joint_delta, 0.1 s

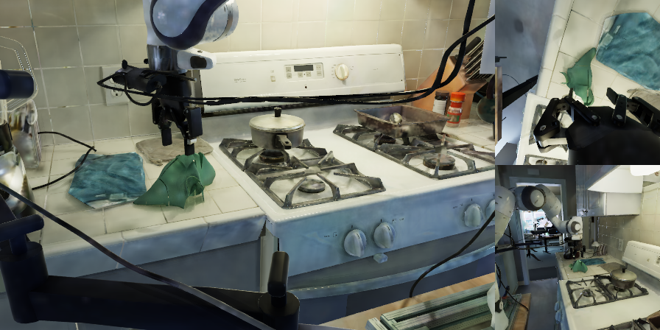R joints 29 30 11 -97 -8 125 113, 524 421 106, 0 -1 -100, 93 37 0, 80. Camera -286 581 395, 86 -34 -37, -37 -93 0

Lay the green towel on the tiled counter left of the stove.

R497443513493516450499507
